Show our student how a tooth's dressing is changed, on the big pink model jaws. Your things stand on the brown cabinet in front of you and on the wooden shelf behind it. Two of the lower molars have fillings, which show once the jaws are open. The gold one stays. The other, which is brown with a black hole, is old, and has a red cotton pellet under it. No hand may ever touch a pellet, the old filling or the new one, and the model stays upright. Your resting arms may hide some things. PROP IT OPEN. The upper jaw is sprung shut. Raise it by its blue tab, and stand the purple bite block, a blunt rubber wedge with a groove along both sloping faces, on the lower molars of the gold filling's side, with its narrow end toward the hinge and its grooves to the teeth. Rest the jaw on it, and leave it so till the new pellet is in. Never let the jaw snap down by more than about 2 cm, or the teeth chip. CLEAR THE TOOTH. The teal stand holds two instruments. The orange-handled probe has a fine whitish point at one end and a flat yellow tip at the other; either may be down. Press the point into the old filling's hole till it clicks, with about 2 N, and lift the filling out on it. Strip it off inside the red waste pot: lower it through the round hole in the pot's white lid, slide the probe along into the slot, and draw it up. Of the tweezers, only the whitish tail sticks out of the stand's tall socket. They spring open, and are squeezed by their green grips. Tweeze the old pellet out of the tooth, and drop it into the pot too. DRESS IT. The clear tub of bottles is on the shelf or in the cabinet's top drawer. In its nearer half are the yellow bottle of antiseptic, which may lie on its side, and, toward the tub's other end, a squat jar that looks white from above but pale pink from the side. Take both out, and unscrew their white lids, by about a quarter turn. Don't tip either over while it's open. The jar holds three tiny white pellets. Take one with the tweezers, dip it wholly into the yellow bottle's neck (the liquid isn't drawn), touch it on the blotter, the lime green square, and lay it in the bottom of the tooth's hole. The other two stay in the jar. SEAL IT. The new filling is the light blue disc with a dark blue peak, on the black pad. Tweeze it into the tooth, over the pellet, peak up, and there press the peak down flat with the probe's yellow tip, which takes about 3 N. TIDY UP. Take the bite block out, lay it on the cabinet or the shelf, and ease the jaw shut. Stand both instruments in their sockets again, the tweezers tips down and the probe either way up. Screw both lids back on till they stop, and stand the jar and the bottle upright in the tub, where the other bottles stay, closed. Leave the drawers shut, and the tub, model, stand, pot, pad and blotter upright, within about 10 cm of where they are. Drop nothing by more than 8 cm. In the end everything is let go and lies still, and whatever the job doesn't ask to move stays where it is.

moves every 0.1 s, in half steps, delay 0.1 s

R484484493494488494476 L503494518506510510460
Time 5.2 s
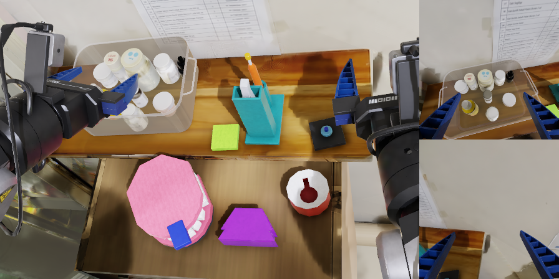C558 R520642349500526596600499500102e525661232 L416643363527556579595498469102e353636275

R467468484487474489476 L506486536513522519460
R467448482487470485487 L508480538513524523462e483454515
R471450483487470483500e586430542 L508476536513522523482e483450517
R469456484487470483500e586422534 L509464526515524523493
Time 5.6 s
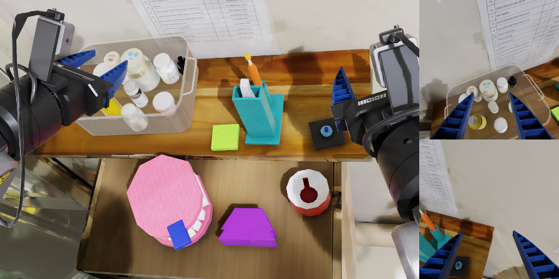C558 R513636345484536592598493519079e535654237 L417640369531553579589514456054e352631277

R471470481487472483500 L511456515513524521500
R467482480487472485500 L512446505515524523500
R467492480485472485500e551430517 L514440501515524523500
R467504478485470485500e553428509 L518434495515524521500
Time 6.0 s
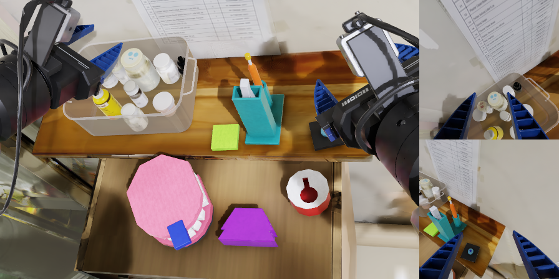C558 R505632341469548582590486542079e547641244 L420631371537550578575534443050e350623280

R469514476485470483500 L516428493515524521500
R465524474483472485500 L517430489515524523500
R463528474485472485500e523450511 L517432487515524523500
R463536472485470487500e524448507 L519436483513524523500e494446504
